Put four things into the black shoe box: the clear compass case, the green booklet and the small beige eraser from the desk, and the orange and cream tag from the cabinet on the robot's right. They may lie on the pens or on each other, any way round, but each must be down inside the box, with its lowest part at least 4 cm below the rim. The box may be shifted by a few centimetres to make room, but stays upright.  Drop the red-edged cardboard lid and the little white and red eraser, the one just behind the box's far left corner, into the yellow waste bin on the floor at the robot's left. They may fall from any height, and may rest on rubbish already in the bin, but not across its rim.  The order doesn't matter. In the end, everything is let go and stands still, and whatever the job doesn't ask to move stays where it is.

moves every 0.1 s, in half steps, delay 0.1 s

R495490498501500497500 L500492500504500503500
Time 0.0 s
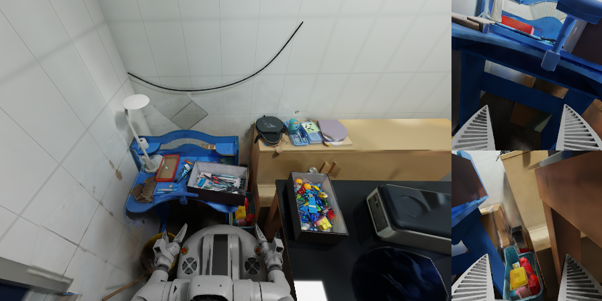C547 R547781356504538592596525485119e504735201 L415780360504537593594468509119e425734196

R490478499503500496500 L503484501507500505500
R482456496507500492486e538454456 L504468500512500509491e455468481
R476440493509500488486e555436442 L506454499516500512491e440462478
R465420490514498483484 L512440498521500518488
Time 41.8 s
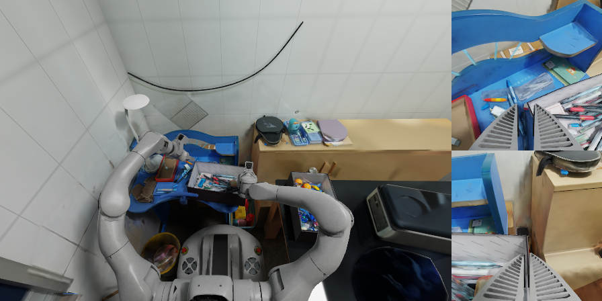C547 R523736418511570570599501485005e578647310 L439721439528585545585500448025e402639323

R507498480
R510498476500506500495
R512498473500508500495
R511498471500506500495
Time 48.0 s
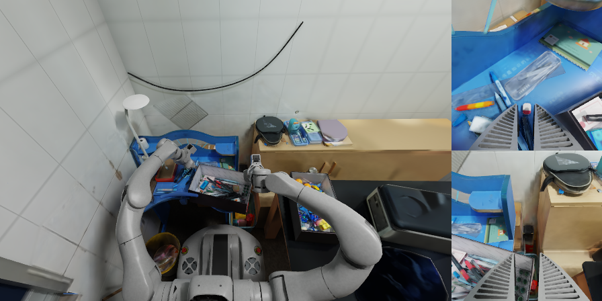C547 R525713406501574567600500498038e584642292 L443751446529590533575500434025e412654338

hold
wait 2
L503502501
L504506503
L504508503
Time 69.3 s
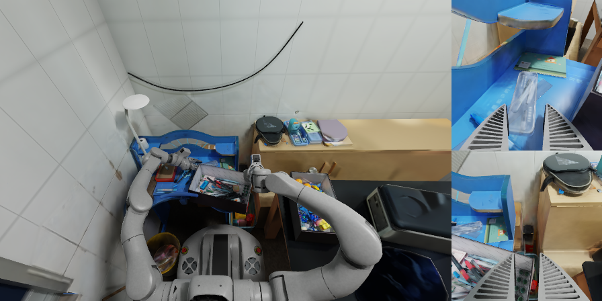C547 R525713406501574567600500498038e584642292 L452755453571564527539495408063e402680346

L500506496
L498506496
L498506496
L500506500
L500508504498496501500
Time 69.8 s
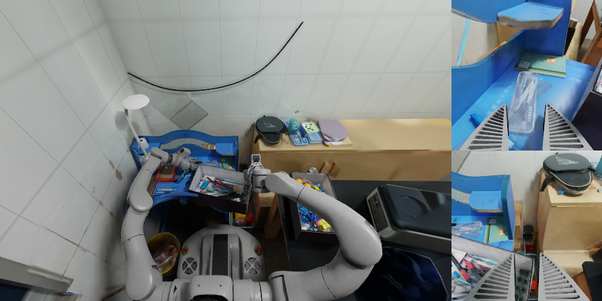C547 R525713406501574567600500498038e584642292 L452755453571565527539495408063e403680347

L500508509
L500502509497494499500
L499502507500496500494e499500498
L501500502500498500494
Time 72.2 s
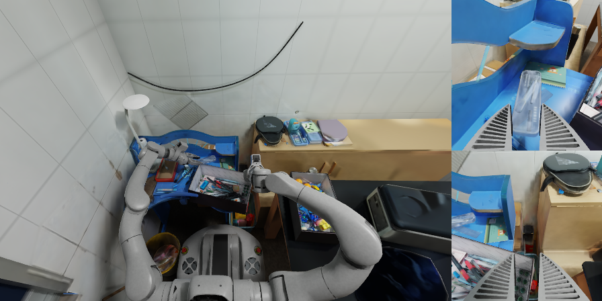C547 R525713406501574567600500498038e584642292 L449743454570565530543495410049e401674345

hold
hold
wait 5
L501488497e481484490
L499476494501498502500e475474484
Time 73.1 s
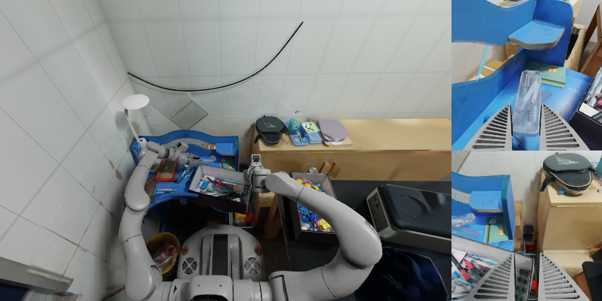C547 R525713406501574567600500498038e584642292 L449742454570565530543495410049e400672344

L497456486502498504500e472454474
L497420486506498506500
L504402475504498507500
L507402462503498510500
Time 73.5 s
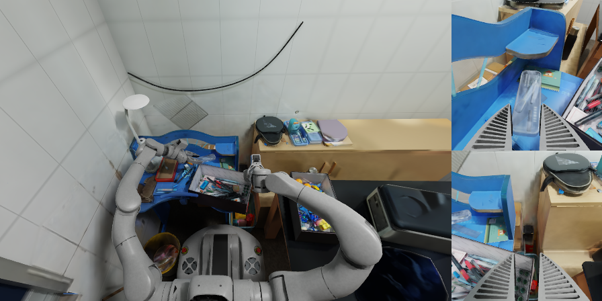C547 R525713406501574567600500498038e584642292 L450731449567568530544497410049e394663338

L516414446503502510500
L524428432500504509500
L527452433499504507500
L531466435499504507500e465476462
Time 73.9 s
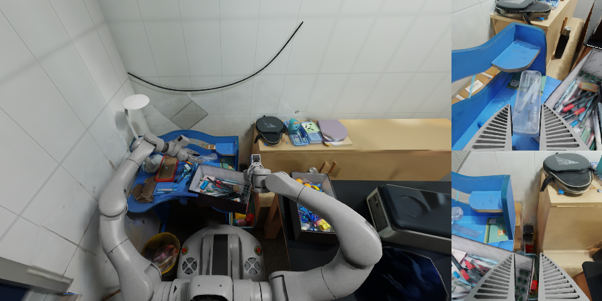C547 R525713406501574567600500498038e584642292 L454718437563572529542499409049e389653329

L530478438499506507500e468486467
L530492438497506506500
L531496440498504505500
L539492438498504505500
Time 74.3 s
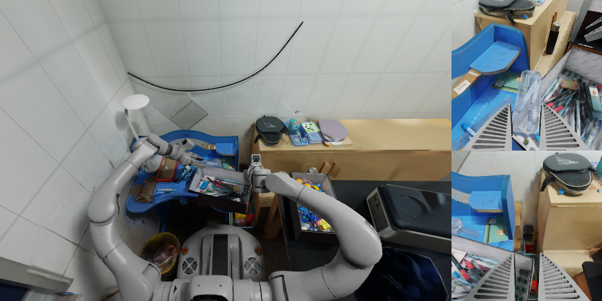C547 R525713406501574567600500498038e584642292 L461717424561575525539499408049e384649323

L540496439498506505500
L541500441499506507500
L540504439499506507500
L539516442498506505500e486504492
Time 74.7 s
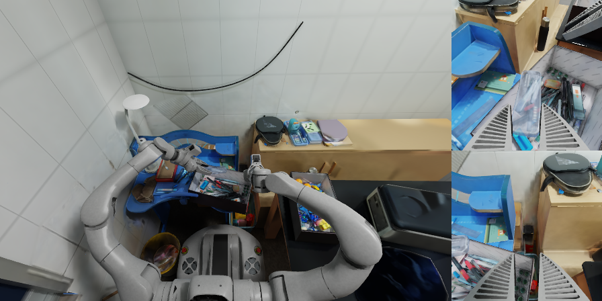C547 R525713406501574567600500498038e584642292 L469717411558579521535500406049e382647319

L537528448498506505500e486512499
L524538457497504504500
L519548469
L519560476
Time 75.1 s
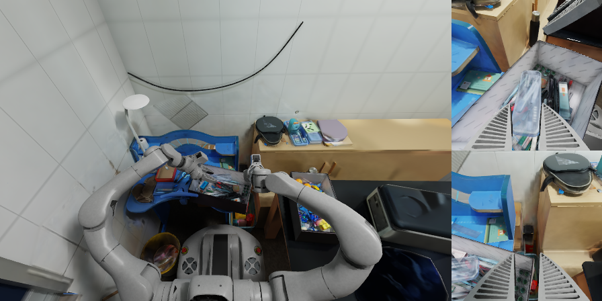C547 R525713406501574567600500498038e584642292 L475724403557580520532500405049e380648319

L517552481498502501500
L512552489
L511560494
L508554493
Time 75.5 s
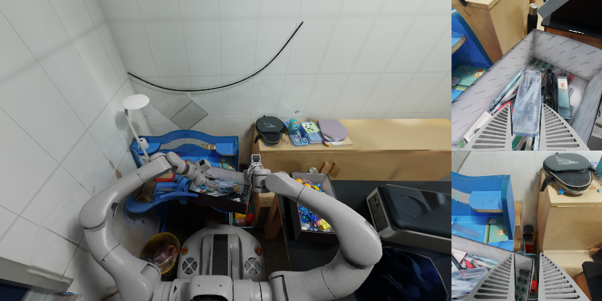C547 R525713406501574567600500498038e584642292 L477735400556581519532500405049e378652320

L506536494e490524510
L504518498e492518507
L497516499
L498508501
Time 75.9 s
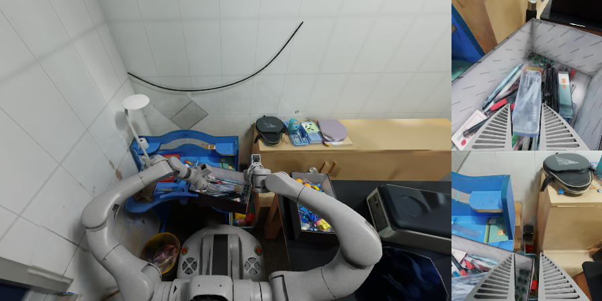C547 R525713406501574567600500498038e584642292 L478740399557580518531499405049e377655322

hold
L501500502500500500516
L501500502500500500516
L501500502500500500511
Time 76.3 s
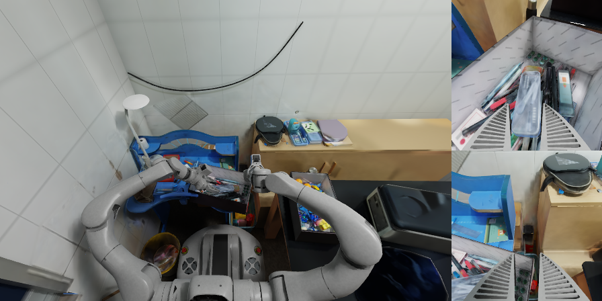C547 R525713406501574567600500498038e584642292 L478740399557580518531499405061e376656322

hold
hold
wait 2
L498488501
L498476501
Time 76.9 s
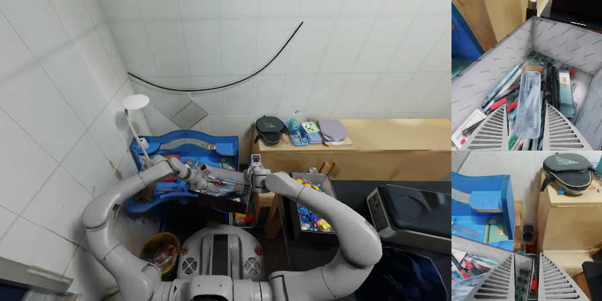C547 R525713406501574567600500498038e584642292 L478740399557580518531499405063e377655322

L494452501
L491434500503498501500
L478422505501488502500
L468418504499482503500
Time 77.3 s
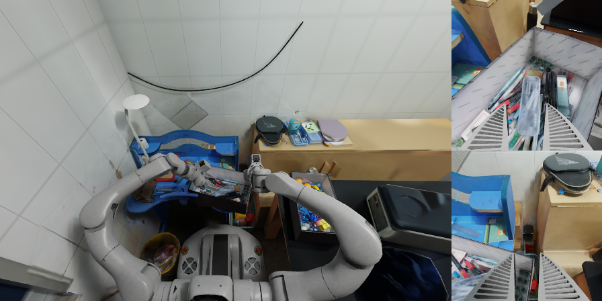C547 R525713406501574567600500498038e584642292 L476729400556581519534499406063e378651319

L455418509498474505500
L448418510499468507500
L458436507498474505500
L472454504500484504500
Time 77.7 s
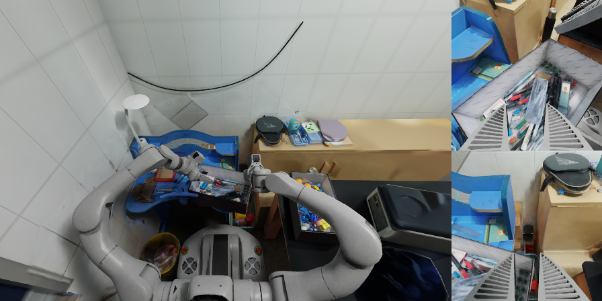C547 R525713406501574567600500498038e584642292 L467714402548583528551499414063e379645314

L488476502501492502500
L497490499e506486490
L499496498e505490493
L504492498
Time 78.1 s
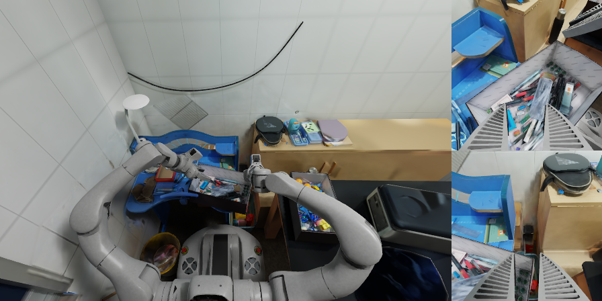C547 R525713406501574567600500498038e584642292 L464712402546584530555500416063e380642312

L504494495
L504496498
hold
hold
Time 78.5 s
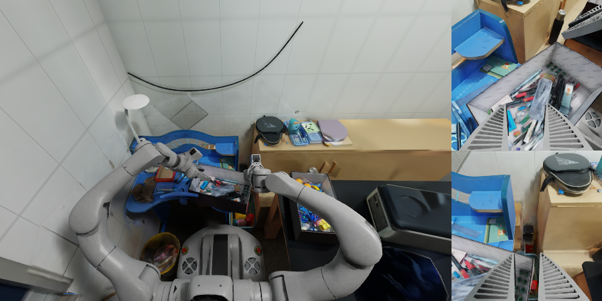C547 R525713406501574567600500498038e584642292 L465711402547583530554500416063e380642311

hold
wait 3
R490500508 L490502503500496500500
R481500515498498501500 L480504509500492500500
R463500527494496501508 L457508517502484499495
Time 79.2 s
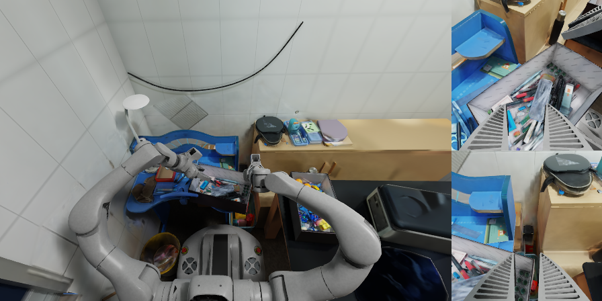C547 R523712408501574567600501498038e582642295 L464712403546583531556500417063e379642310

R452502533490496499508 L439510522504478498495e479498470
R452506533490496499510 L429510525504474498491e477496467
R457512530490496499507 L435494531507474496494
R464518526490498499500 L442500527505478497500
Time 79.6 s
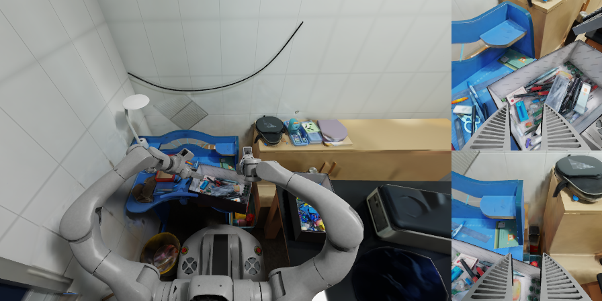C547 R513709415499577564600500502050e576643306 L451714408541582540570500428052e375642306

R466522525489498501506 L441506526504478498494
R463524527489498501506 L438506527504476495494
R464524526490498499500 L439506527504476495500
R462534530490498499505 L438506525504476498494e484504479
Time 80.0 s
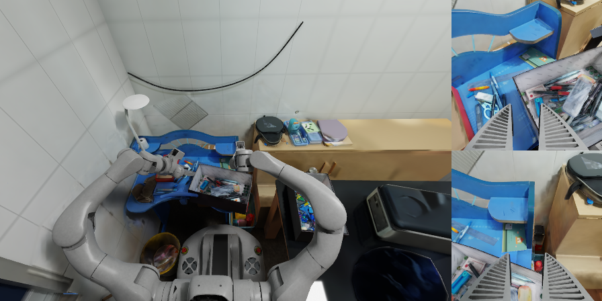C547 R506710421498580560600500503055e571651320 L438716413535580549581500441046e370645303

R457538535490498499500 L435506527504476498494e487502480
R458534532492498498500 L442498527505478497500
R459542534493500495500 L442504527505476497494
R459550538494502494500 L439510527505474497494
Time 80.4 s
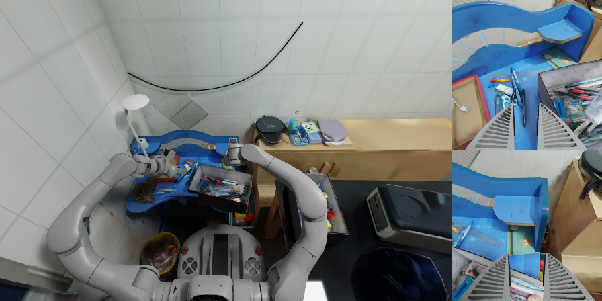C547 R498716429499582557600499503058e562656329 L425718419527578556590501456036e367647300

R462550535495502496500 L445510524505478497500
R470554537 L450514521505478497500
R477560542498500496500e453520526 L452522522505476497500
R483560539e453520523 L459522520505478497500
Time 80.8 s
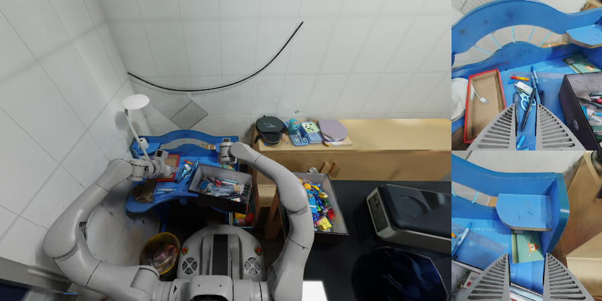C547 R493726437502583555600497501058e552660336 L414722424518576563596501471033e364650298

R485552540 L467528518507478496500
R493558545498500496500 L472536515507478496500
R498560542 L477538513505480497500
R497558536 L483538514504484498500
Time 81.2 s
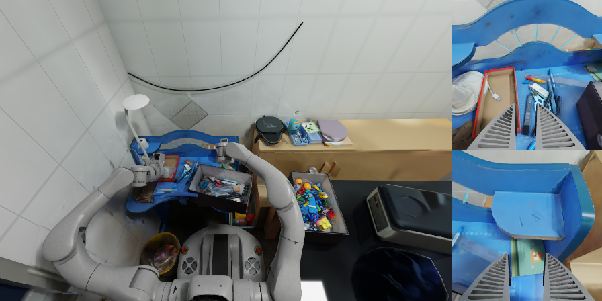C547 R491735446503583555600496501058e544666340 L408727428510572568599500486033e361655297

R501552531 L488538511504488498500
R503544526 L489536508503492501500
R502536520 L490528508503494501500
R501530513 L492524507
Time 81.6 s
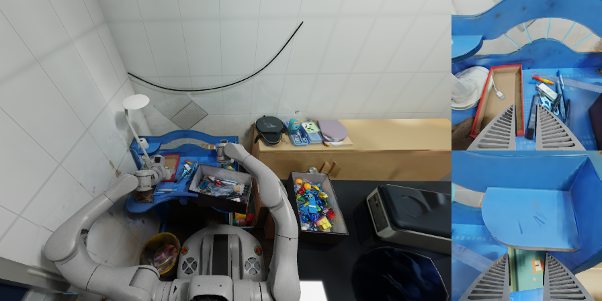C547 R491742452503583555600496501058e540672343 L406733430506570571600499492033e359658298

R500526512 L494524506500496500500
R500524509e491528509 L496522505e508490507
R501520506e495526507 L497518504e510488506
R502520504 L502496508
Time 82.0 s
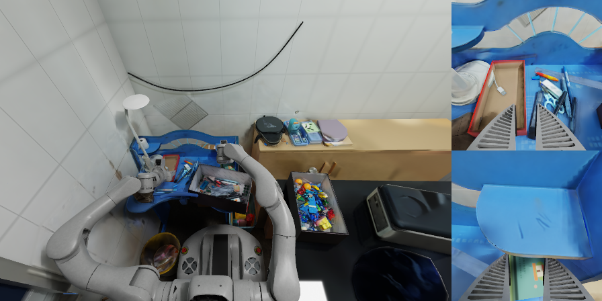C547 R491746455503583555600496501058e537676344 L405738431505571570600499494033e360658299

R502514504 L499500507
R496512502 L497508504
R496512502 L497514504
R496512502 L497514504
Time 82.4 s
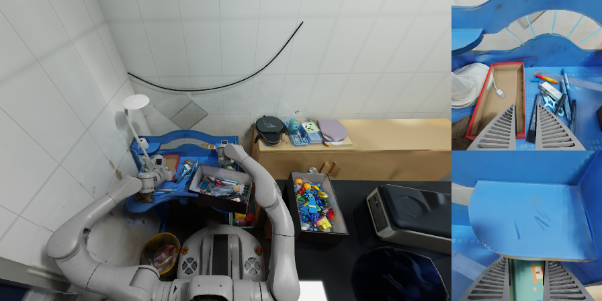C547 R491748456503583555600495501058e537678345 L405738432505570571600499494033e360657300

R498510501 L498510501
R499508498 L498506501e506492503
R499506498 L498504501e505490502
R499504498 L499492503
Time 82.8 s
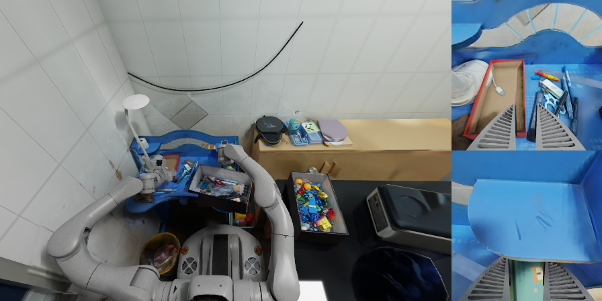C547 R491748456503584555600496501058e536679345 L405740432505570571600500494033e361657300

R499504498 L498496501
R499504498
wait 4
L500508504
L500516509
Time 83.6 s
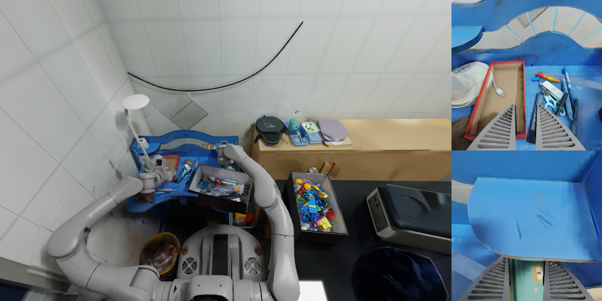C547 R491749456503584555600495501058e536679345 L405740432505570571600499494033e361657301

L499530514
L497540520500498500500
L498546522
L500544521
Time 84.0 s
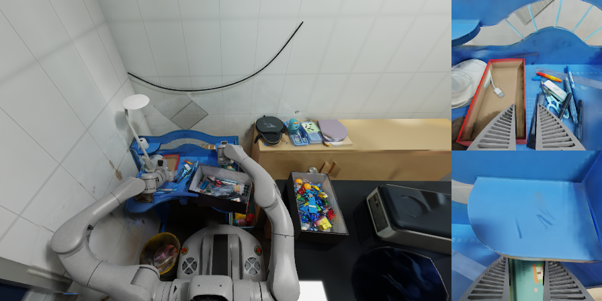C547 R491749456503584555600495501058e536679345 L405746436504570571600499495033e362658304

L499536514
L499528510
L499520507
L500514504
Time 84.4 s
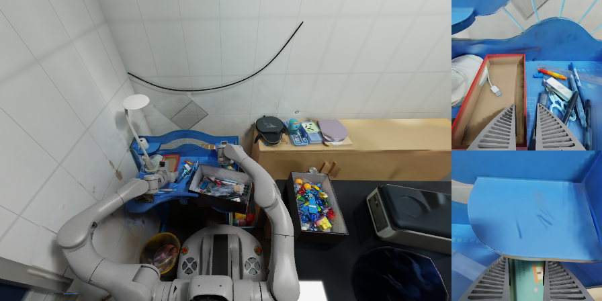C547 R491749456503584555600495501058e536679345 L405751438504570571600499495033e363659308

L499508503501500502495
L499504503501500502495
L501502502498500501490
L500502500498500501490
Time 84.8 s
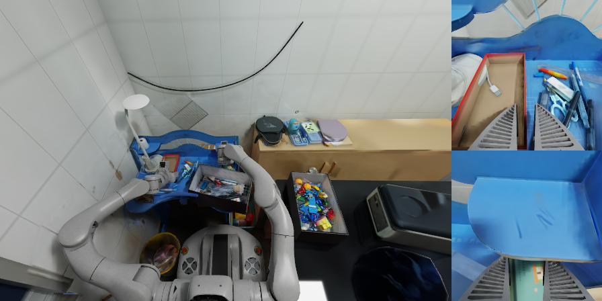C547 R491749456503584555600495501058e536679345 L405752438504570571600499496024e364659308

L500502500501500502490
L502502499501500502491
L500500500500500500492
L500500500500500500495
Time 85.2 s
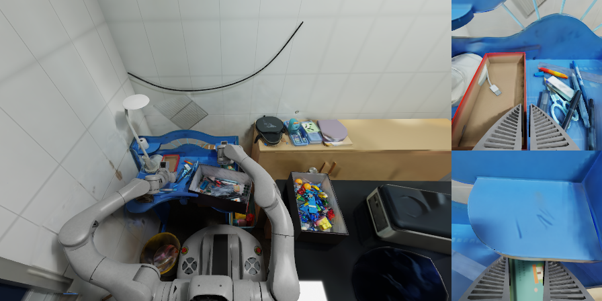C547 R491749456503584555600495501058e536679345 L405753438503570571600500496007e364659309

L500500500500500500495
hold
hold
hold
